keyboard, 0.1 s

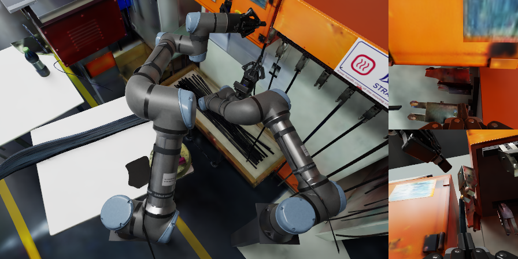R 321 831 851, 31 -86 41, 78 -2 -63, 6. L 289 650 865, 98 14 16, 13 -99 2, 0. Camera 1172, 0 88 48, 100 0 0

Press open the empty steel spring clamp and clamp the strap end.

R> d1 r1 x6 L> d2
